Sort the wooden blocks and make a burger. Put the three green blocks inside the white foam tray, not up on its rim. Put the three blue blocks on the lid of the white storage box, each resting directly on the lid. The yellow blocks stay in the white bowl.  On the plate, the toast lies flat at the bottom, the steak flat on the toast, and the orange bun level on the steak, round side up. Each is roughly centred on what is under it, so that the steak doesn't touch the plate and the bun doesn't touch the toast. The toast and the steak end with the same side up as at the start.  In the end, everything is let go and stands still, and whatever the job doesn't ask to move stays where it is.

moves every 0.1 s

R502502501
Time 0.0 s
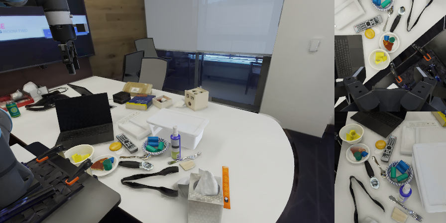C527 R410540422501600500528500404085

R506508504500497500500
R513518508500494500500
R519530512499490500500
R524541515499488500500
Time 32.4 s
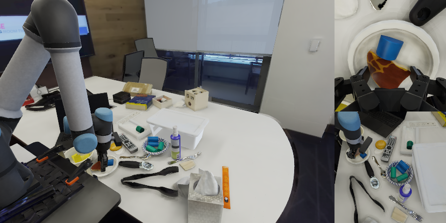C527 R410659423477597494548506413070

R500498500500500500460
R500498500500500500460
hold
hold
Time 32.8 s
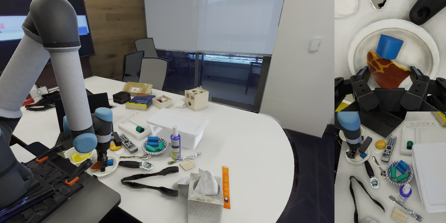C527 R410659423477597494548506413070

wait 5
R501493500
R503474502
R504452502
R502437501
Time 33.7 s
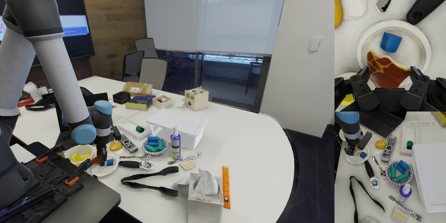C527 R410648423477597494548506413070

R498440499
R497456498
R498480499
R500495499
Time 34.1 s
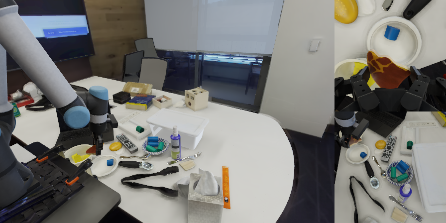C527 R410633423477597494548506413070

hold
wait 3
R500502508500495499490
R501506529500481497490
R497511556501465495490
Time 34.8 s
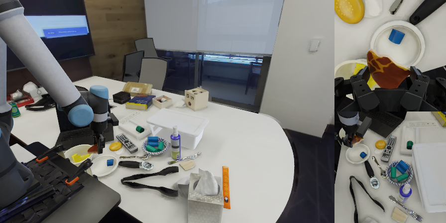C527 R410635429480598491560505420070

R490515575501454494490
R481515575501455495490
R481512556500467496490
R488506527500485499490
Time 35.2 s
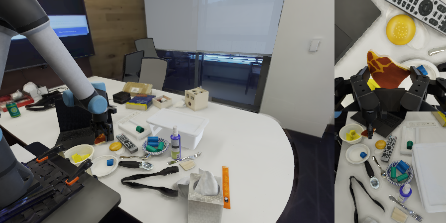C527 R405639452492599485591501458070

R496503507500496500490
hold
hold
hold
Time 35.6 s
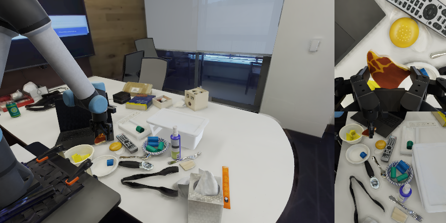C527 R405640453492599485591501459070

hold
R500506500
R500512500
R500516500501500500490
R501516500
